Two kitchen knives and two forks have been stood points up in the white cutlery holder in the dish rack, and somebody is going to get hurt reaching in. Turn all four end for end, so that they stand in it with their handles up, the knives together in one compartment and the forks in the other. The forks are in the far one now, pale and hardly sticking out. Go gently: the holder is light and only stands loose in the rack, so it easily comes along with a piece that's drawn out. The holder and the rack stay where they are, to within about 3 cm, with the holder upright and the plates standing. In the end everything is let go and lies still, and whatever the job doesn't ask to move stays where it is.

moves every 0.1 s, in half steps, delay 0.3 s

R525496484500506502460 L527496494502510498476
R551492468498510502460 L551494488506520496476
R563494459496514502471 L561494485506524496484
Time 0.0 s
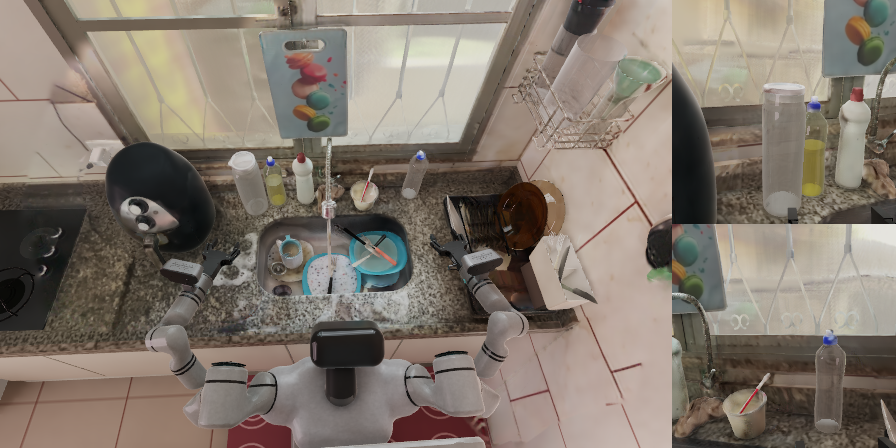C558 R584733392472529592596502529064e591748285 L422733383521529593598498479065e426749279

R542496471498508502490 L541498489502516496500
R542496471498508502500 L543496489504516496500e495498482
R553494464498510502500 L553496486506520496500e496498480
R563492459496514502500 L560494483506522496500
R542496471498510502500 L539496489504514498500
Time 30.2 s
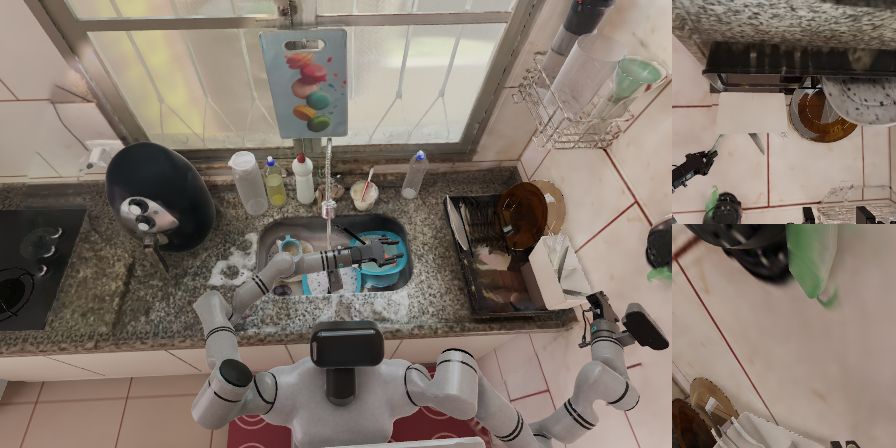C558 R678721340550545574565537433008e611722253 L549726375598501520480501598040e429726324

R504512506500500504493
R504514506500500506493
R504512506
R502510506500500502493
R500504504
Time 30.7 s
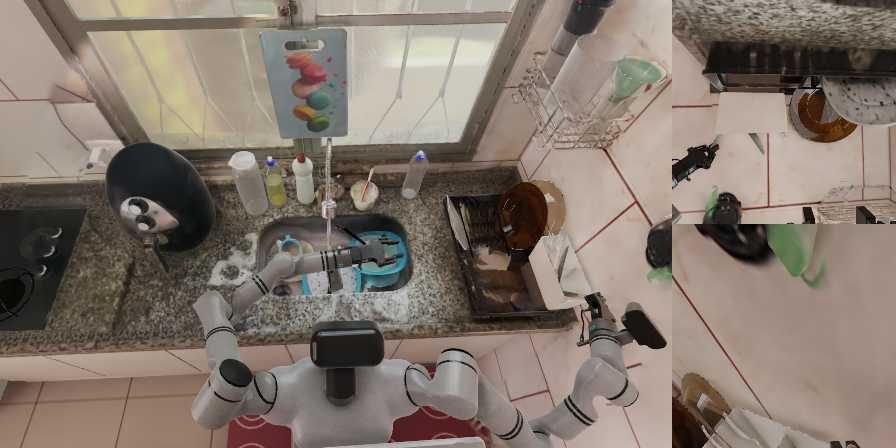C558 R680726341549548573562539432008e612723254 L549726375598501520480501598040e429726324

hold
hold
hold
R500500502502500502525
R500498502502500500525
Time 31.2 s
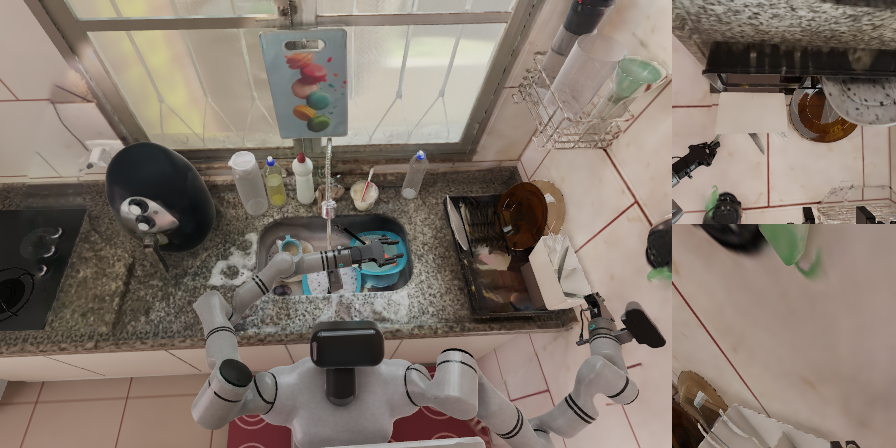C558 R680727342549549572562539432008e612723255 L549726375598501520480501598040e429726324

R500500500500500500520
R500500500500500500505
hold
hold
hold
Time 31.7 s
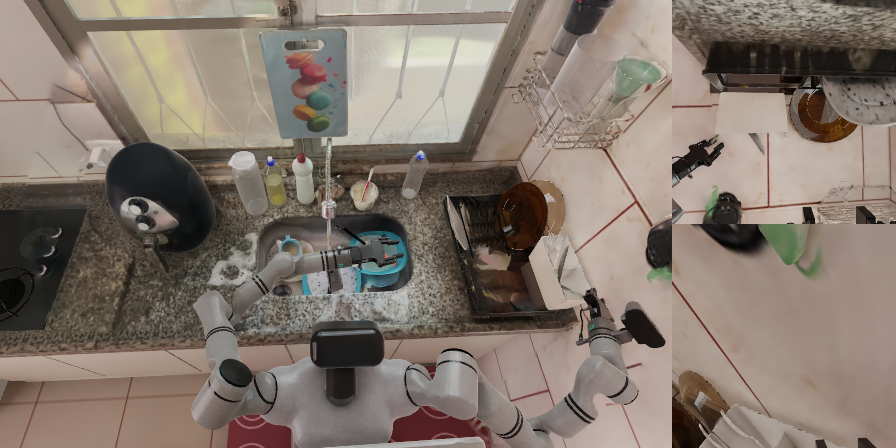C558 R680728342549549572562540432031e612723255 L549726375598501520480501598040e429726324

R495476484
R493454467
R495456467
R494474477
R495490490
R498496496
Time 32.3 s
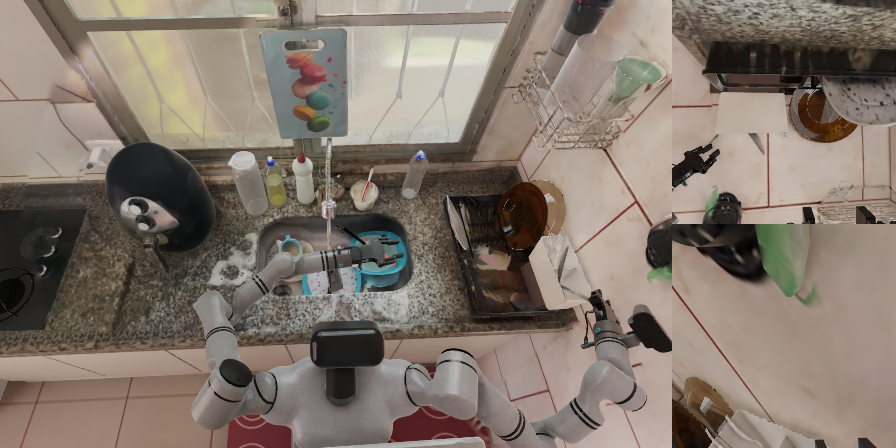C558 R679722338549548573561540432032e613720253 L549726375598501520480501598040e429726324

hold
hold
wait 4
R495492516499488490490
R491482533498476478490
R491476543498470476493
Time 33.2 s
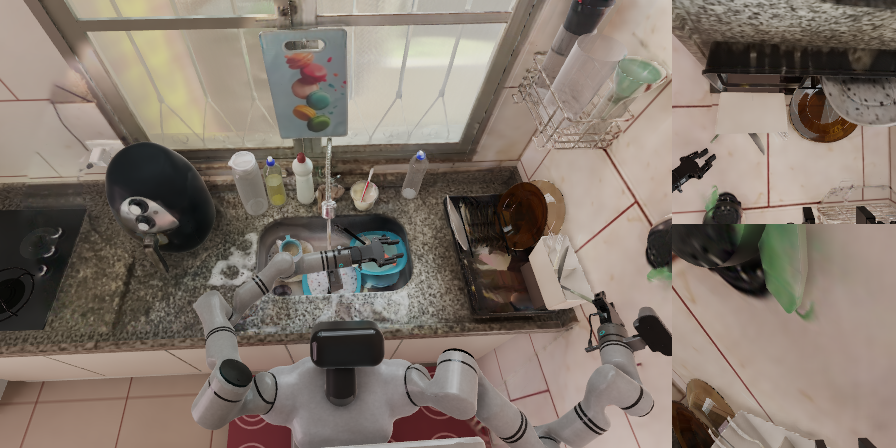C558 R679719336549549573562540432032e613718252 L549726375598501520480501598040e429726324

R491478543498470478500
R490480545498470476500
R486486549498470476500
R482498555500470478500
R479506561500470476500
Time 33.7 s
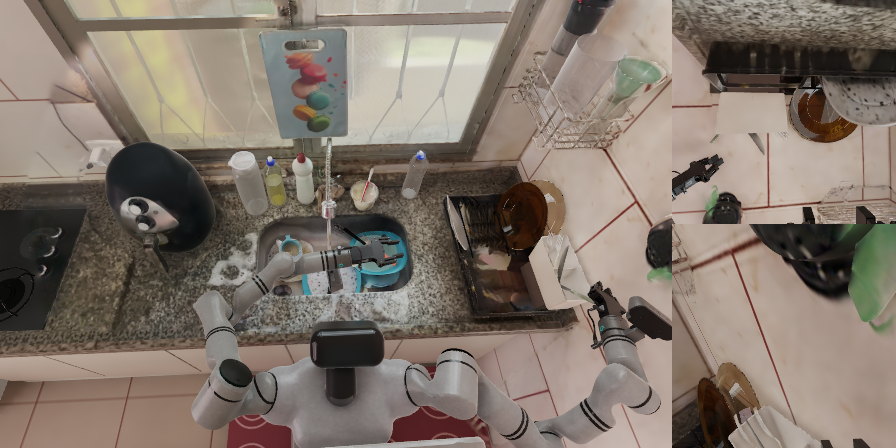C558 R676715344540543581582523447022e615718255 L549726375598501520480501598040e429726324

R479512559500474480500
R480514551499478484500
R485512541499482486500
R490508525501490492500
R492506521502492494500
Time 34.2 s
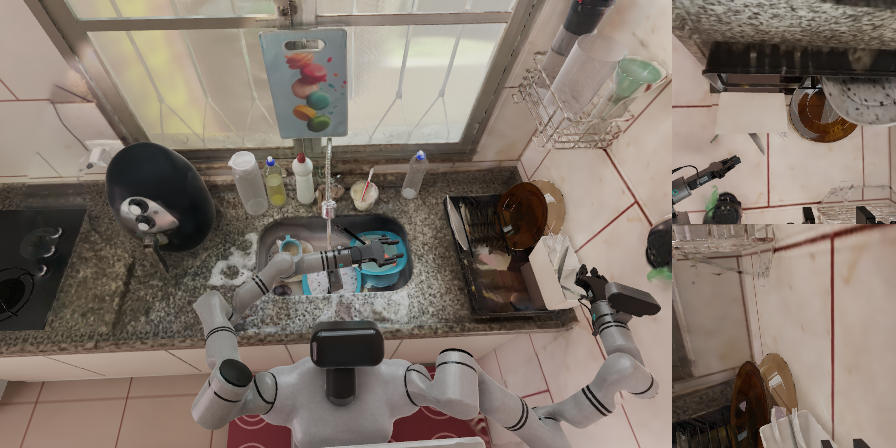C558 R672716357527538588595503470022e617719261 L549726375598501520480501598040e429726324

R492506521500490494500
R492508521500492496500
R493504517500492494500
R495504516500494494500
R495506516500494496500
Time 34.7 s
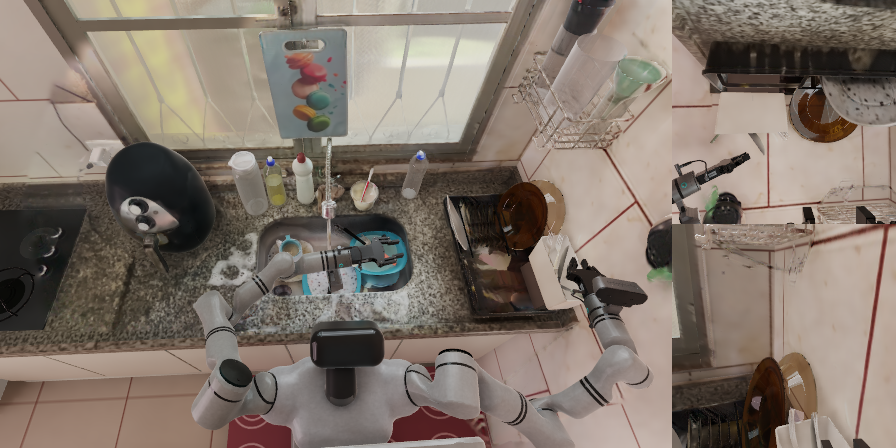C558 R669718364521537591598495480022e618721266 L549726375598501520480501598040e429726324

R495506516500494496500
R495504514500494496500
R497502510
R500500504
hold
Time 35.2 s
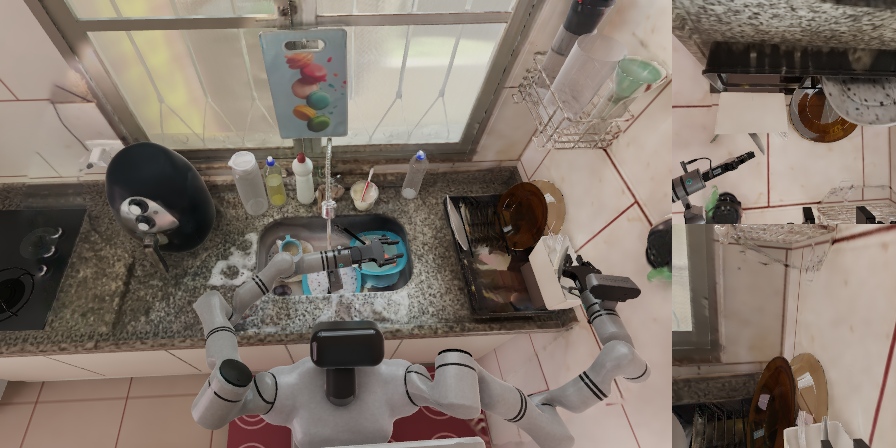C558 R668720367517536592598490486022e619721268 L549726375598501520480501598040e429726324

hold
R501512514
R500524524
R500528524
R503522518
R503518514
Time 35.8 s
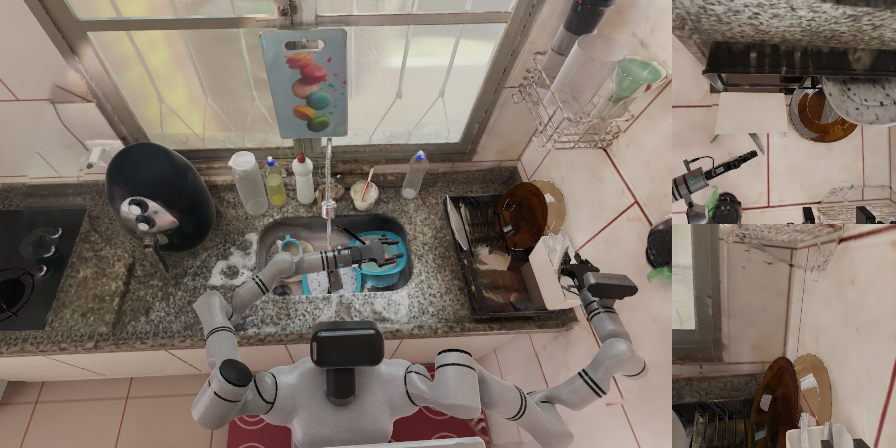C558 R668721369516536592598489487022e619722269 L549726375598501520480501598040e429726324

R501514512
R501514512
R501512512
R501510508
R501508508500500502490
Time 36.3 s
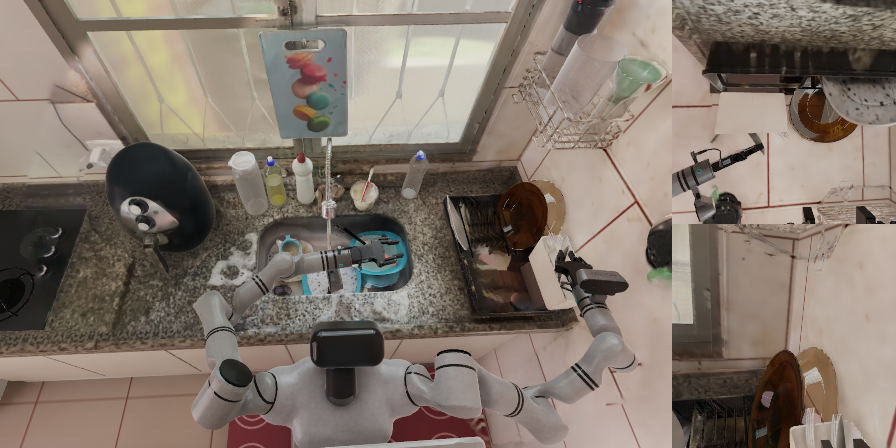C558 R668726373516536592599489487022e618724272 L549726375598501520480501598040e429726324

R501508510500500502490
R502506506500500500481
R502500502500500500486
R502502500500500500495
hold
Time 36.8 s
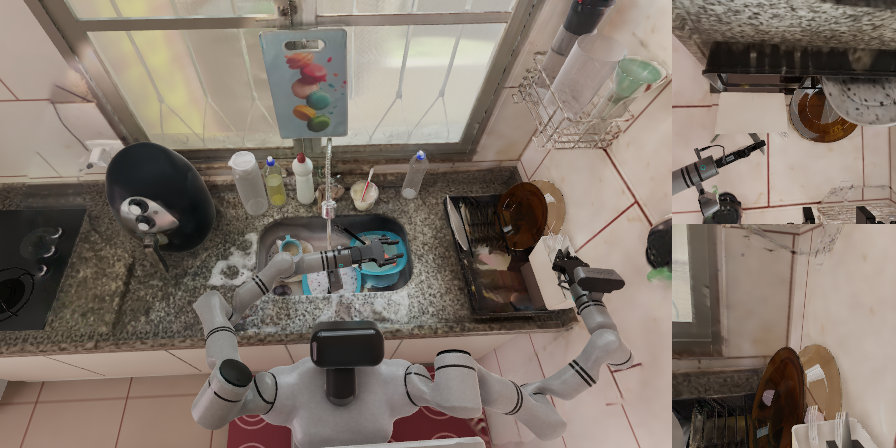C558 R668728375516536592599490487010e618725274 L549726375598501520480501598040e429726324

hold
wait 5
R499478510 L502500502494500498500
R498456520 L502498504488498497500
R496430522498496498498 L504498506486498497500
R497422516498494498498 L504496506488498497500
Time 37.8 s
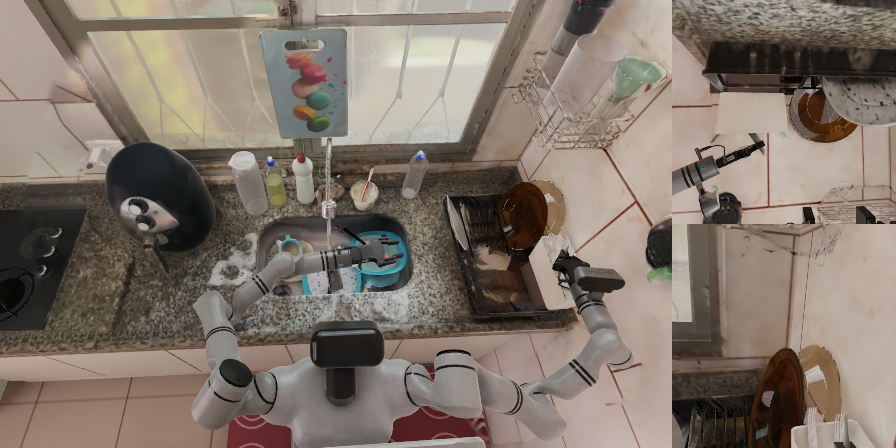C558 R668728376516536592599490487003e618724274 L549726375598501520480501598040e429726324

R497442510 L502498506492498497500
R497442508498494498498 L502498504494498498500
R496434506494492500498 L502498504492498497500
R493422508496492498498 L502498502490498497500
R491422507498492500498 L502498502490500497500
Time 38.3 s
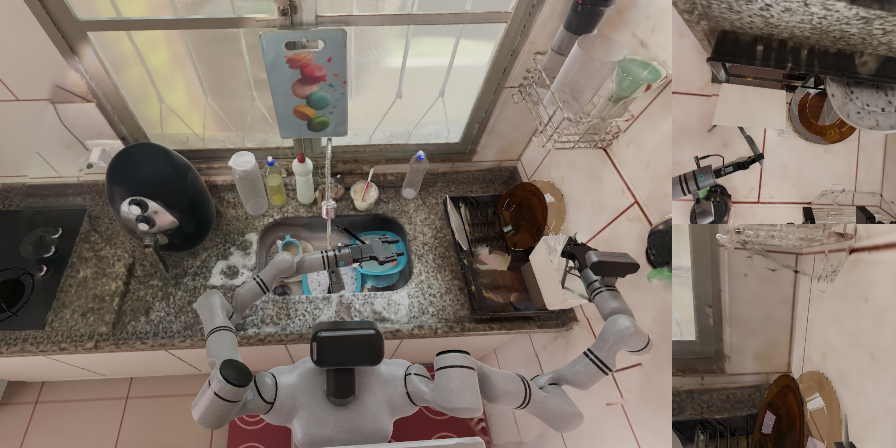C558 R668715379513538592599490490003e623714278 L550725376598500521479511597040e429726325

R489424509496490502498 L502498506490498497500
R487430509498492498498 L502498506492498497500
R462454519502490500498 L502498504492500497500
R440480527504486504498 L502498504490498497500
R436488529506486504498 L504498504490498497500
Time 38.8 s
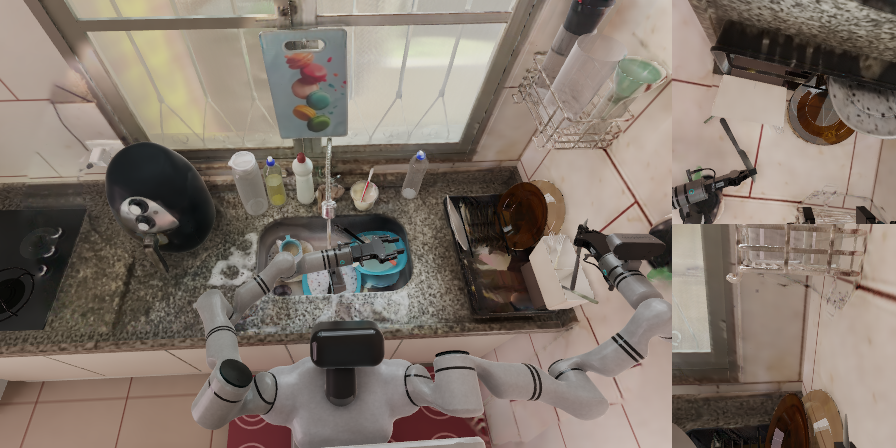C558 R667699380507542590600492496003e628699283 L550725378597499523478520595040e429725325

R438496529506486506498 L504498502492500497500
R434502529506486506498 L502498506492498497500
R427500530506486506498 L502498502492498497500
R450500522506490504498
R452502520504492502498 L502498502494500498500
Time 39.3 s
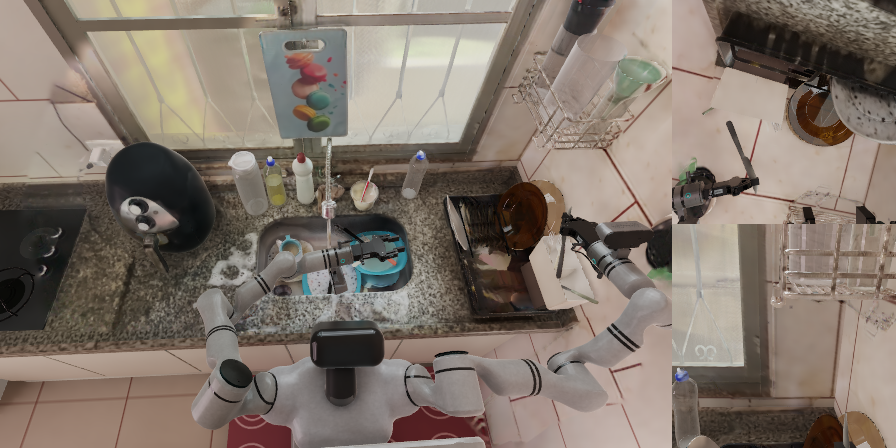C558 R653695387496539592600496507003e628699286 L550725379597499524477528593040e429725325

R440504523504492502498 L502498504492500497500
R428506526504488502498 L502498504490498497500
R453504516504492502498 L502498502494498498500
R453506514 L502498504494500498500
R439510515500496500498 L502500506492498497500
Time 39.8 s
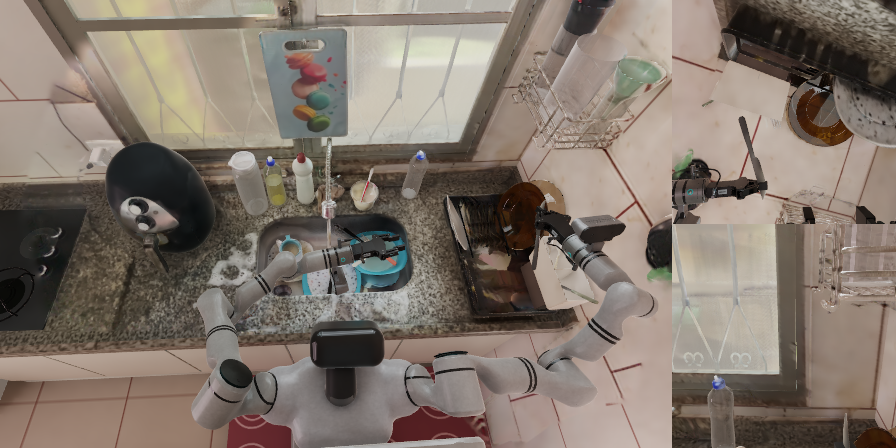C558 R638697393486536592599499515003e627705289 L550724379597499525477534591040e430725326

R428516516500494500498 L504498504492498497500
R453506512 L504498500
R453508512500496500498 L502498502494500498500
R441512515 L502498504490500497500
R426514516500494498498 L504498502490498497500
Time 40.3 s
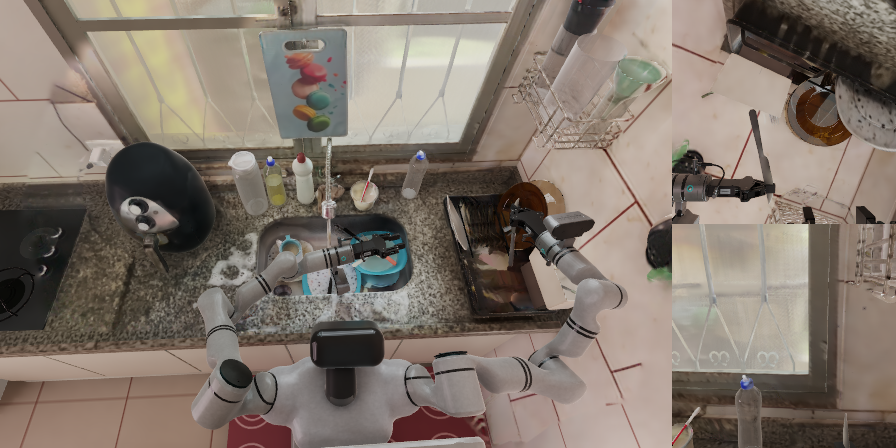C558 R624700396482536592598501519003e625711290 L551724380596498526476540589040e430725326

R451508510
R451506510500496500498 L502500502496500500500
R439508513 L500500506492500497500
R424510516498494498498 L500498506490498497500
R451504510 L502498504494498498500
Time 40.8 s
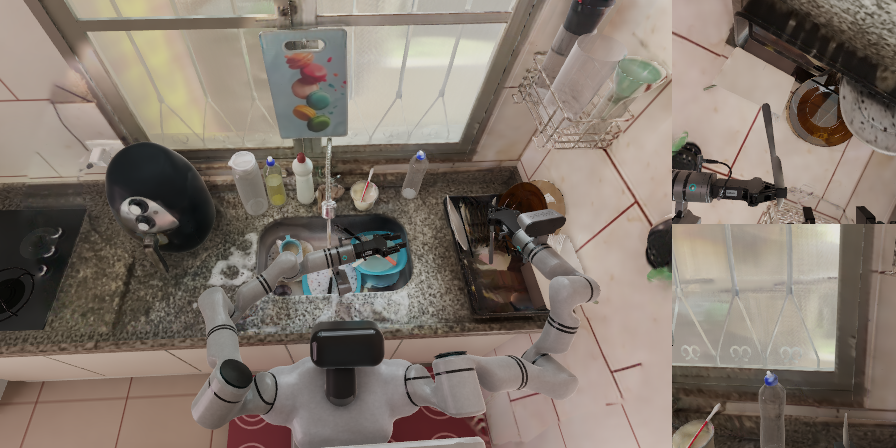C558 R611704399479537591598501522003e623714293 L551724381596498527477546586040e430724326

R451500510 L502498502496500500500
R439504511498498498498 L502498504492498497500
R423504512498494498498 L502498504492498497500e504504498
R451500508
R449502508498498498498 L502498502494500500500
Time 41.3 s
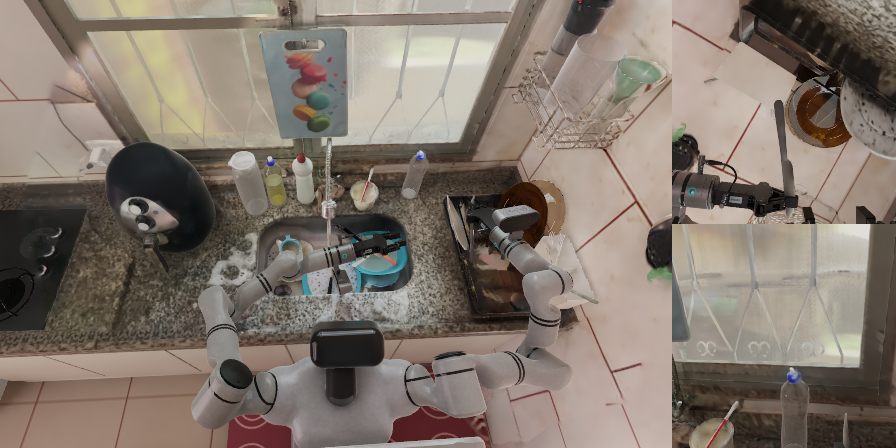C558 R597707403477539589597502524003e621716297 L551723382596498528477552582040e430724327

R439506511496498498498 L502498504492500497500
R431500511498496496498 L502498504494498498500
R449496510 L502500504494498498500
R459498507500496496498 L502500500494500498500
R465500505 L502500502
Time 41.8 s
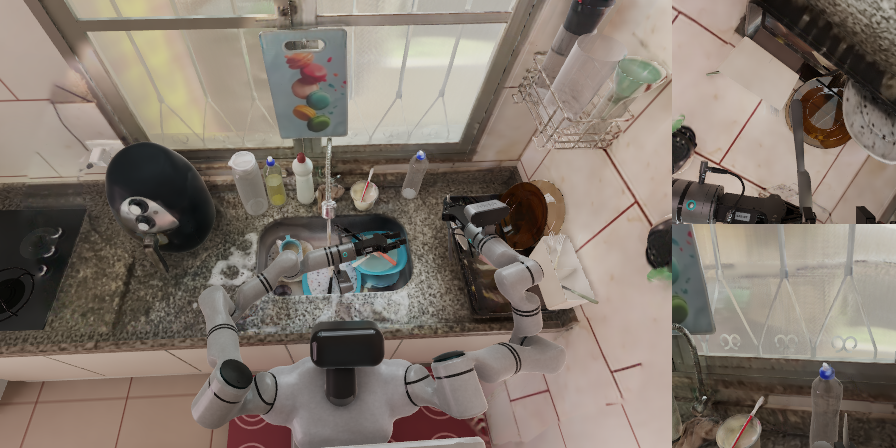C558 R581709405476542587597502526003e620715304 L551723383596499529477557579040e430724327

R470500504 L502498500496500500500
R474500502
R480500502500498500498 L502498502
R482498503 L502500502498498500500
R484498503
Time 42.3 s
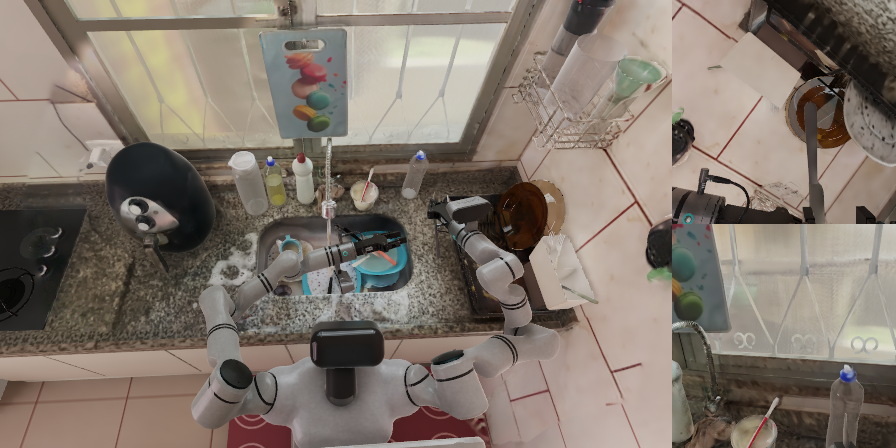C558 R572710407475543587596501527003e617713311 L551723383595499530477561576040e431723327

R484500501498500498498 L500500498496500498500
R482500501 L500500504
R488496501
R496496500
hold
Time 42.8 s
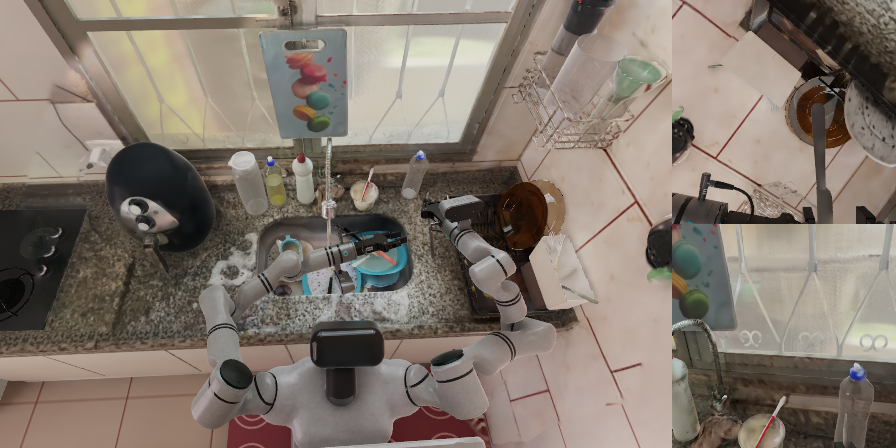C558 R568710408475544586596501527003e616713314 L551723383595499530477561575040e431723327

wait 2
L528506506498500500500
L557510513496500500500
L571508510496502500500
L554504504
L544502505
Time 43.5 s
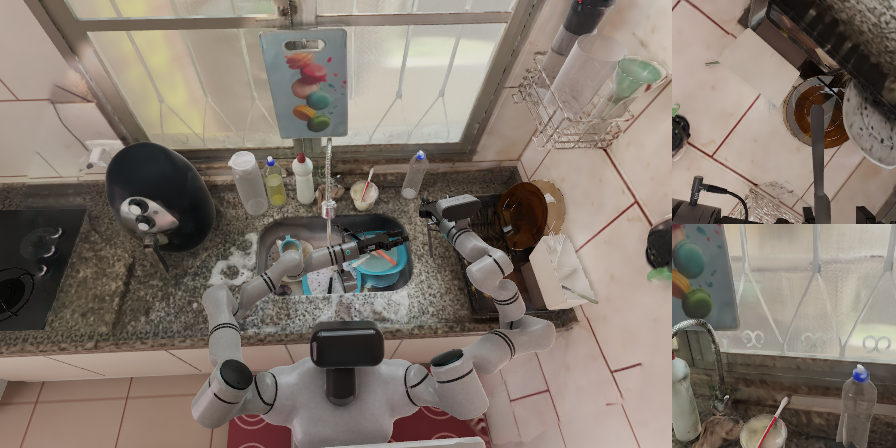C558 R567710408475544586596500528003e615712315 L555724385595499531477563574040e434724328

L539502509498500498500
L538500507
L532500501
L526500502
L522500502
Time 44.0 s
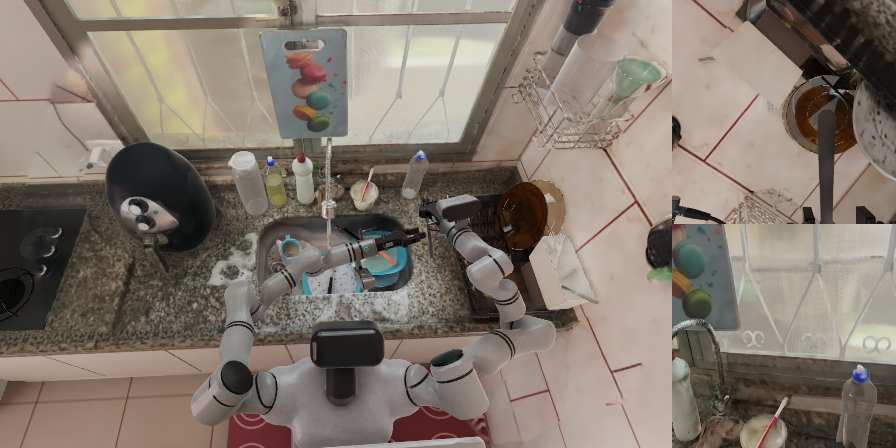C558 R567710408475544586596500528003e616712315 L567725388595499531477565573040e447724330

L518500503
L516500503
L514502503
L514500501
L510500501
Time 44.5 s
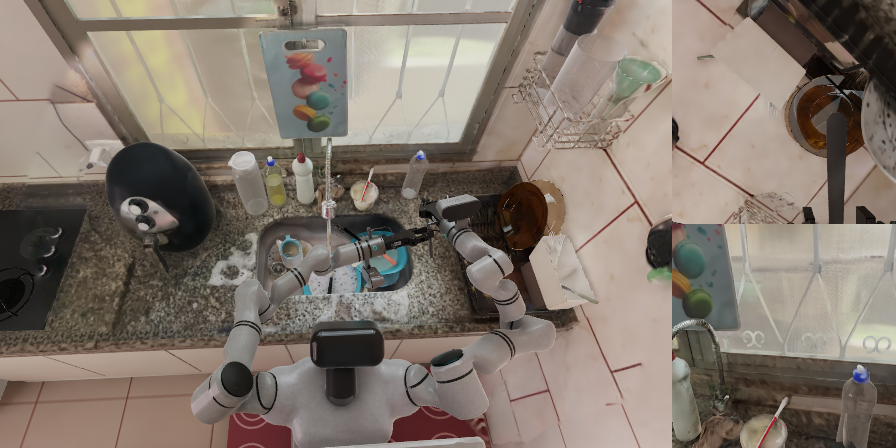C558 R567710408475544586596500528003e616712315 L572725389595499531477565573040e453723331

L506500498
L502500500500500500460
L500500500500500500460
L500500502500500500473
L500498498500502500489
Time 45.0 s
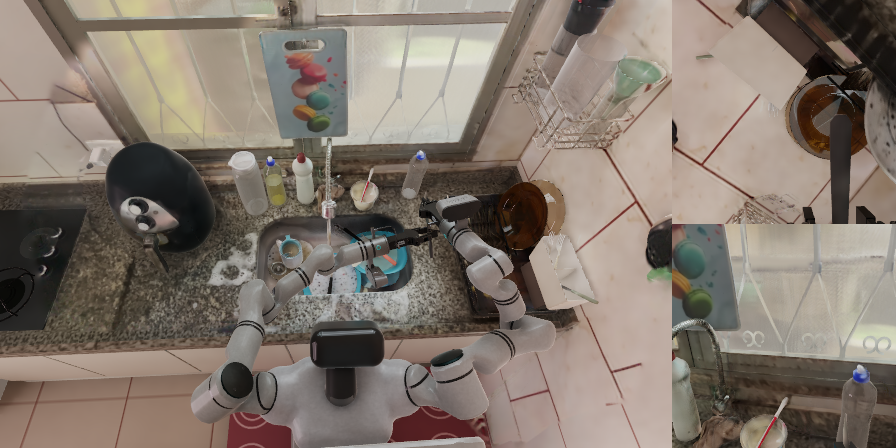C558 R567710408475544586596500528003e616712315 L575725389595499530478565573034e456723331

L500498498500502500489
L500498498500500500489
hold
hold
hold
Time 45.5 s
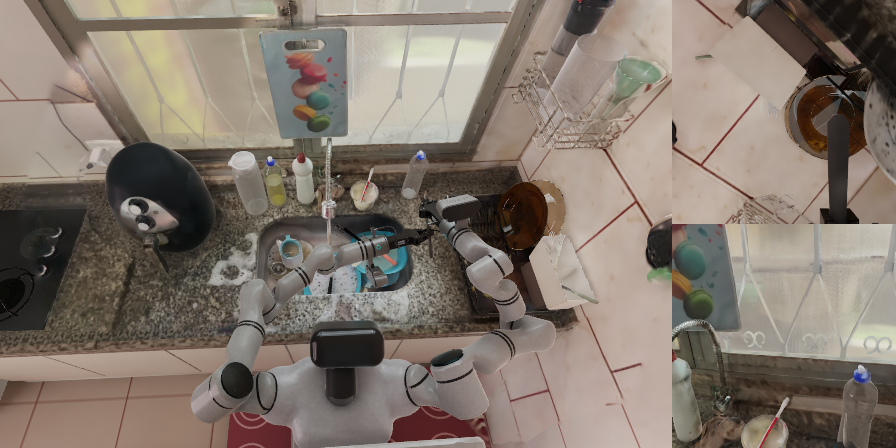C558 R567710408475544586596501528002e616712315 L575726390595499530478565573013e456723331

hold
R502500500500500500540
R502500500500500500540
R506480476500500502533 L500502504
R512460455500498502514 L497504508
R511460457 L500502504
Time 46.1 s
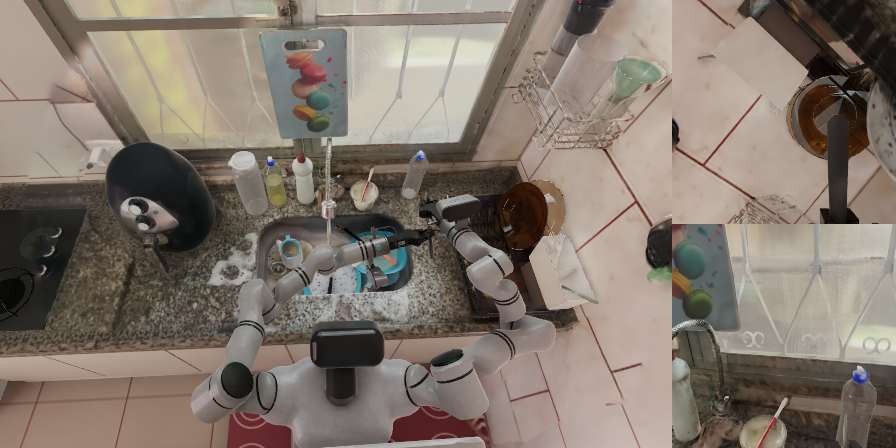C558 R567710408475544586596500528020e616712314 L575725389595498530478565573013e456722331

R505482466496498496500 L500500502459500487490
R496492472494498494500 L500500500420502474490
R494492471495496492500 L500500502408502471490
R492490471497494492500 L498500504408502471490
R494492471497496492500 L498500504408500471490
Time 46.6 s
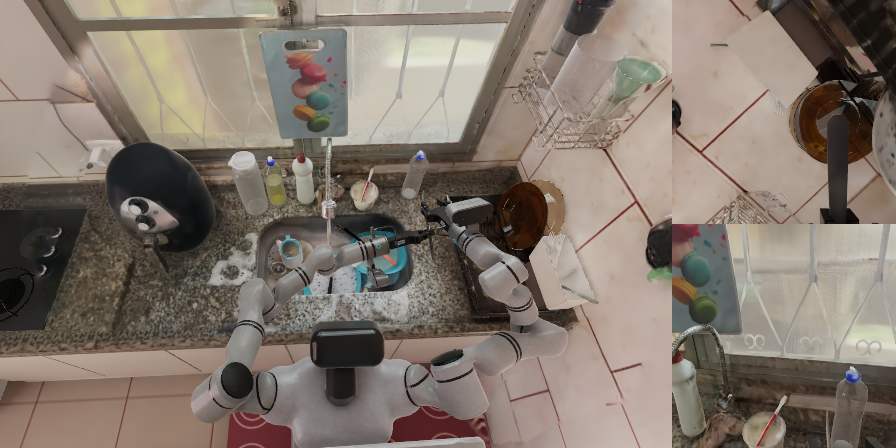C558 R570703399475545586596500528044e619706312 L575725389595498530483580557013e456722331

R494492471495496492500 L498500504408500471490
R494490471495496492500 L500498502408502471490
R494490473495496492500 L500498502408502471490
R494490473495496492500 L498498502408500471490
R494490471495496492500 L498498502408500471490
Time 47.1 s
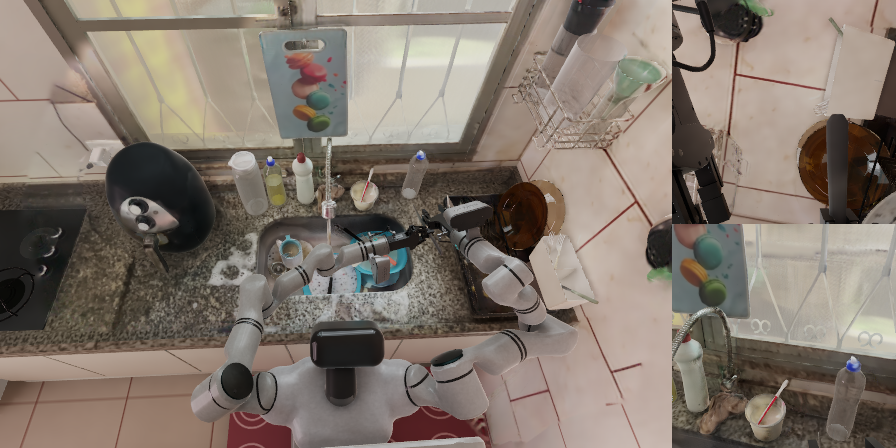C558 R570702393477551583595494530044e621699312 L575725390595498530510596474013e455719333

R494492473497496492500 L500500502408502471490
R494494475497496492500 L500500504408502471490e500498500
R495516490496496496500 L500498502447500484490e500504498
R496534504 L498502500492500497490
R498532506
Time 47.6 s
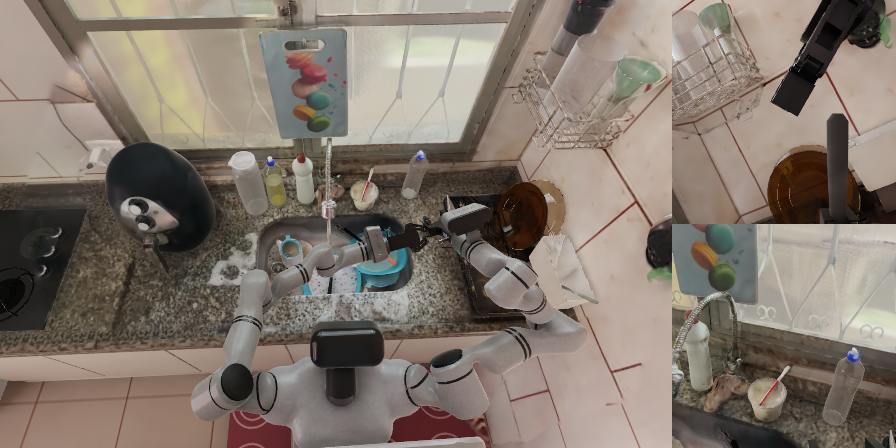C558 R569700386479556580594488533044e622692312 L575725390595498530529535411013e454716334

R496524506
R496524506
R496526506
R496520504
R494516504
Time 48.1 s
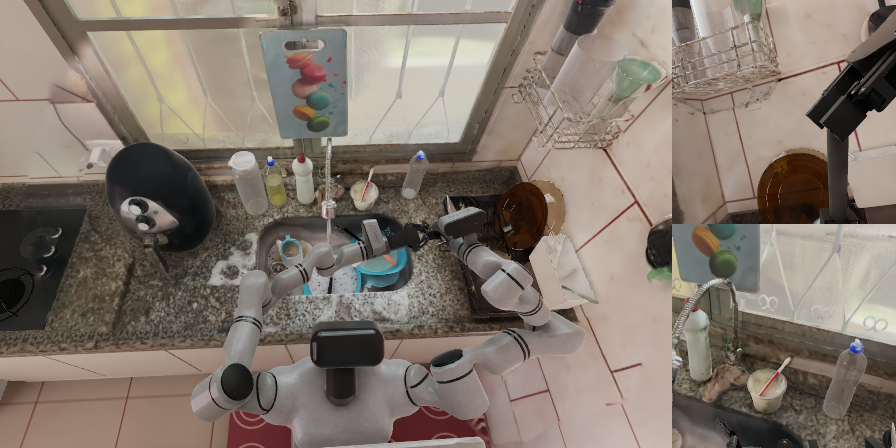C558 R570706387479558579593487534044e622696311 L575725390595498530530522407013e454716334

R494510502
R496510502
R496512502
R496516502
R494510502
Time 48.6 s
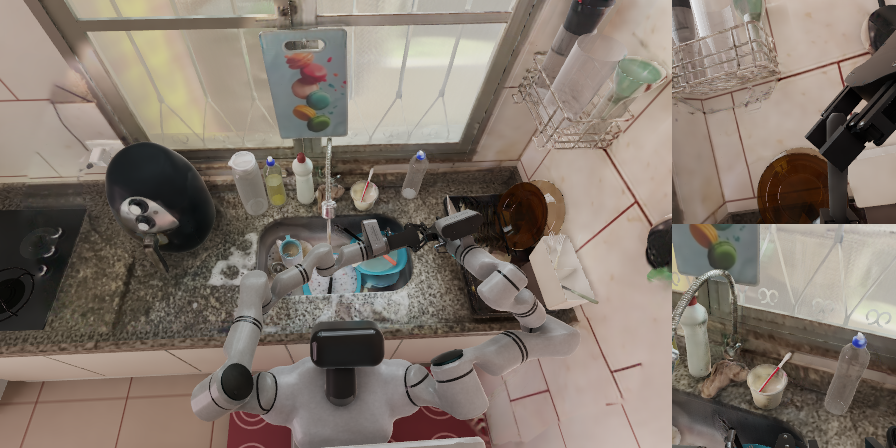C558 R570710388479558579593487534044e621700310 L575725390595498530530522407013e454716334

R494506502500498500460
R494502500500498500460
R494500500500498502469
R490500497500498502488
R490500497500498502493 L500502504
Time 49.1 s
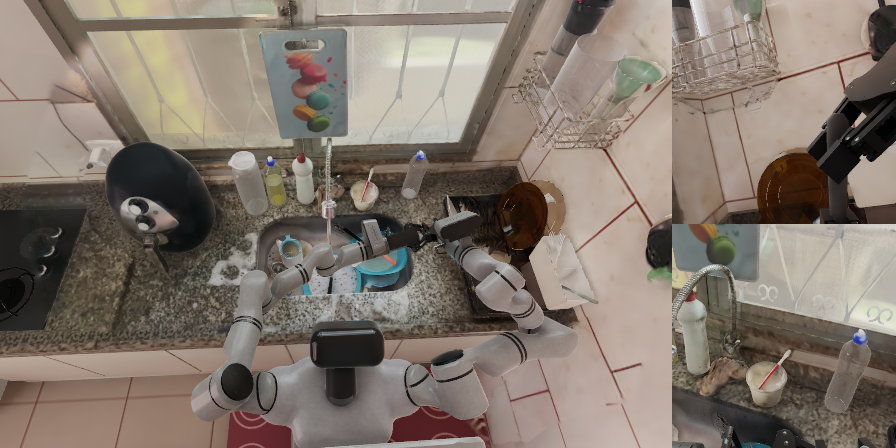C558 R570712389480558579593487534022e621702310 L575725390595498530530522407013e454716334

R490500497500496502493
R490500497500496502493
R490500497
R490500497
R490500497
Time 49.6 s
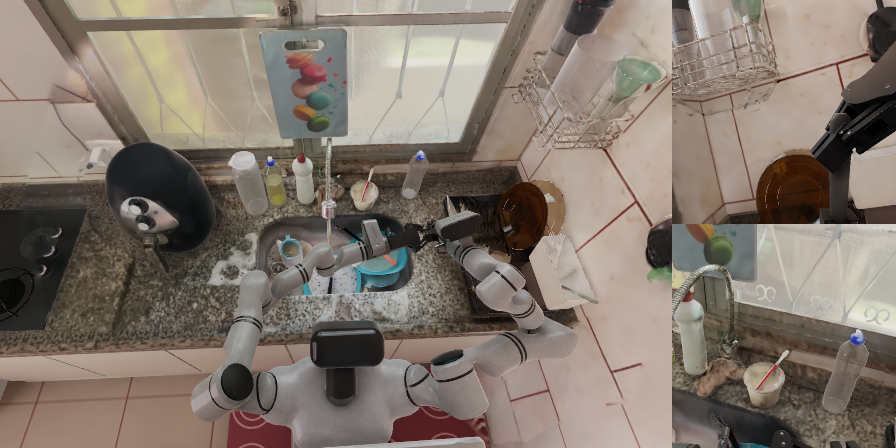C558 R570712389480558579593487533008e621702310 L575725390595498530530522407013e454716334

R490500497
R490500497
R490500497
R490500497
R490500497
R490500497
R490500497
R490500497
R490500497
R490500497
R490500497 L498502502498498500529
R490500497 L498502502498498500529
R498500498 L470502494498500500524
R510496501 L443498479500502500506
R510498499502502502493 L435502489
R535492491505504510493 L454504496498498500500
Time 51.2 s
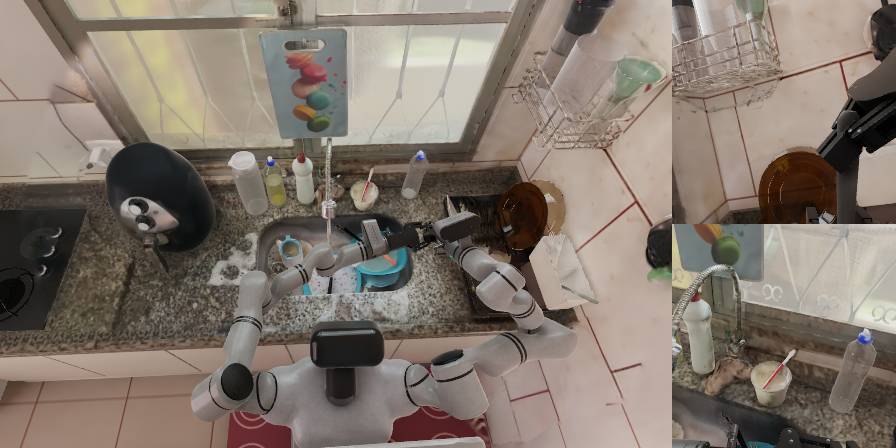C558 R569712388477558578593488535008e621703309 L574725389595498530530521407037e453717334

R559484485507504517493 L472504494
R574488480504506522493 L481502490496502500500
R551494486503504516493 L487500493
R549496484503506514493 L488498495
R558486478507506517493 L491500491496502500500
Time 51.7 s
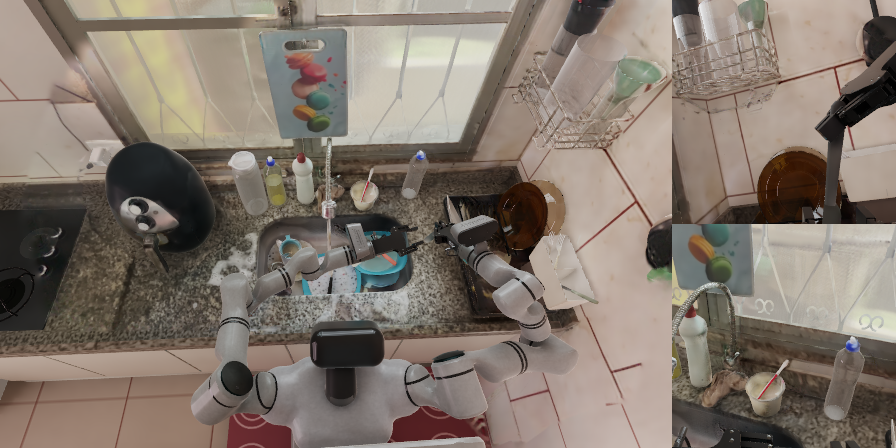C558 R576709386474552581594494534008e623708302 L564725386595498530530520407040e442718333

R570486473509508519493 L489502493
R546494482505504514493 L492500495
R542496475505506510493 L492500493496502500500
R551490464507508509493 L491500491
R564490457509510511493 L489498491496502500500
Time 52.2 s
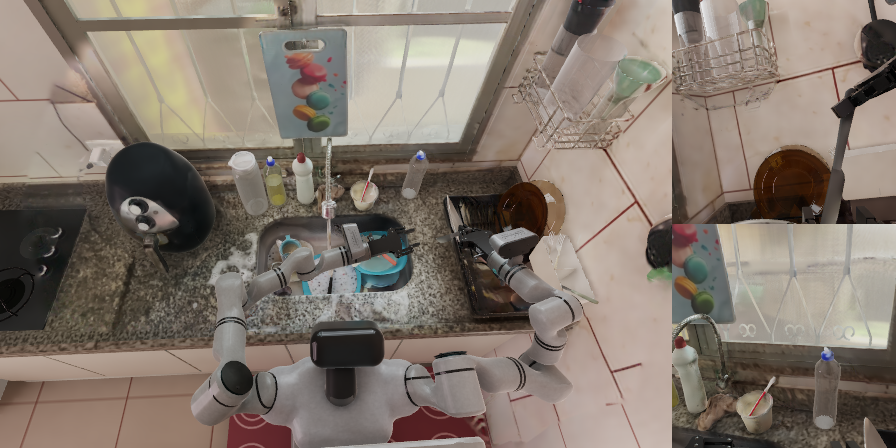C558 R590705381470543585595505531008e622718291 L561725385596499529529518406040e439717333

R540496471505506508493 L492500493
R539496469506508506493 L492500495
R545490457510510505493 L491500491496502498500
R556490448512514505493 L489500491
R537498465506508504493 L492500493
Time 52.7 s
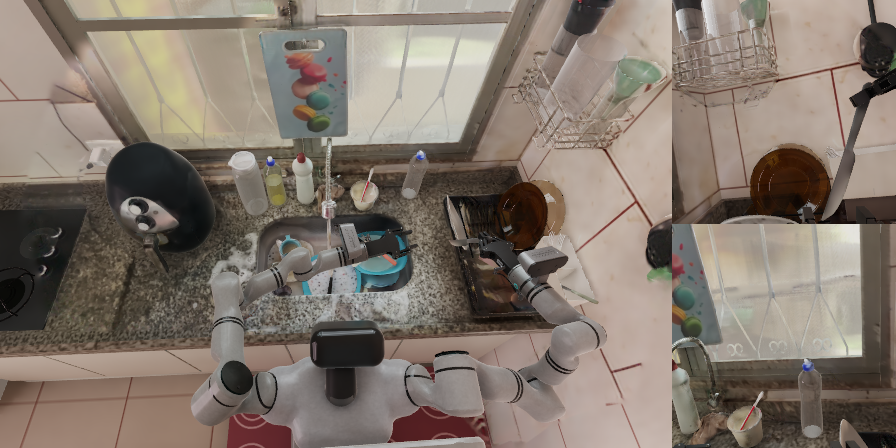C558 R601702373472534590596509527008e619723282 L560725383596499528527515405040e436716333

R537496465506508504493 L492500493496502500500
R546490455510510505493 L491500493
R554490448511512507493 L491498491496502500500
R537496465508508505493 L492500493
R537494465508508505493 L492500495498502500500
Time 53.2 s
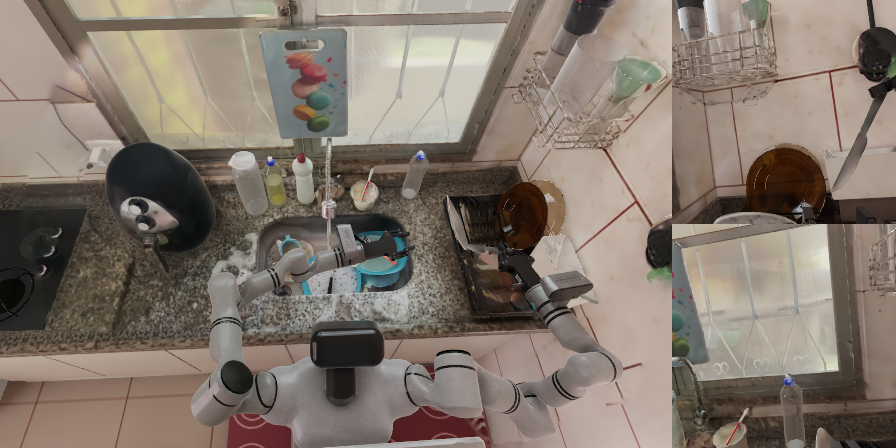C558 R611698363478524595597510520008e616727274 L558726382596499527526512404040e434716332

R546490455510510505493 L491500491496502500500
R556490448510514505493 L491500491496502500500
R537496465506508504493 L492500493
R541496469504508504493 L492500493496502500500
R553496464504512504493 L491500491
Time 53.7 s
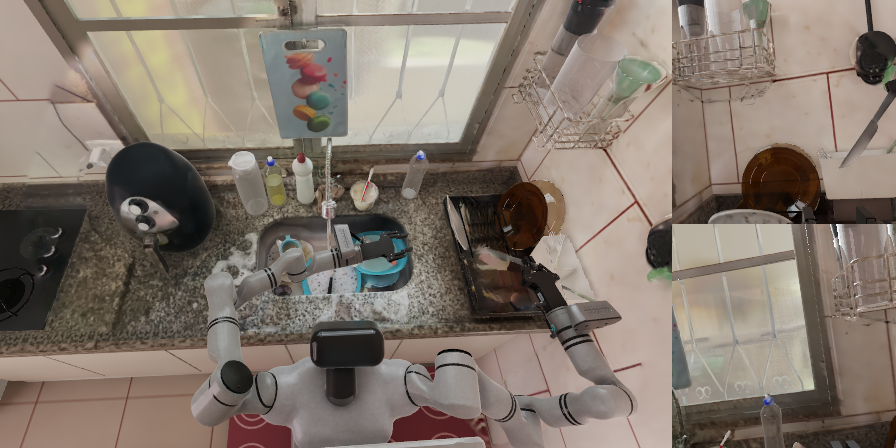C558 R622695352486514598598512513008e612730268 L556726381597500525525509404040e432715332

R563494459504516504493 L489500491496502498500
R538498475502510502493 L492500493
R544502481496510502493 L492500493496502500500
R562504481492514501493 L491500491
R576504478490518503493 L491498489496504500500
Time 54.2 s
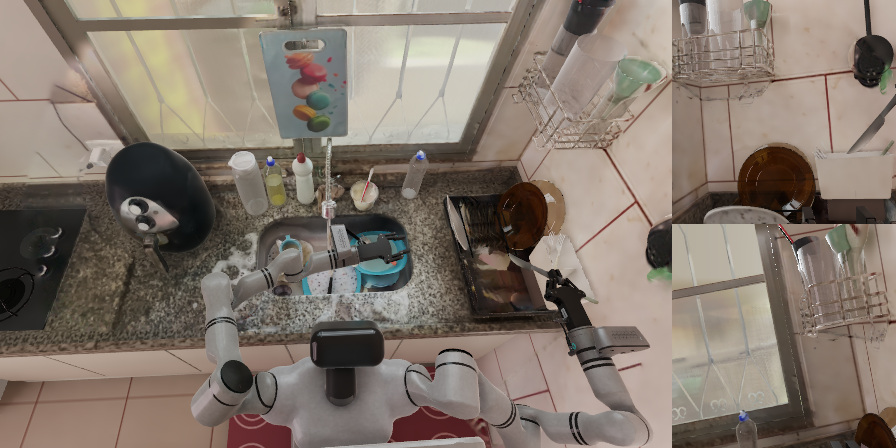C558 R634693344495509599599515504008e611729263 L554726379597500524524506403040e430714332

R547500486494512502493 L492500493
R549502488492512501493 L492498495e492504495
R563506485490514501493 L493500491498502500500
R572504484488516501493 L491500491496502500500
R551502488492512501493 L492500493
